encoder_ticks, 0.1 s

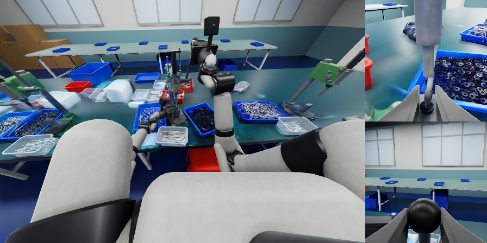R joints -6 -13 -25 -135 -10 41 0, 598 9 495, 90 30 30, 32 -95 0, 30. L joints -8 27 -12 -86 27 -9 -44, 633 117 124, 62 -78 -3, -78 -62 0, 14. Torso joints 601. Base. Camera 65 58 574, 69 1 -72, 1 -100 -1
1974,1900,1768,507,1937,2512,2046,30,1962,2358,1916,1074,2355,1950,1548,14,601,0,0,2048

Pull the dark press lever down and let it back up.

2040,1939,1748,483,1929,2397,2045,19,1962,2355,1916,1083,2355,1949,1548,14,601,0,0,2048
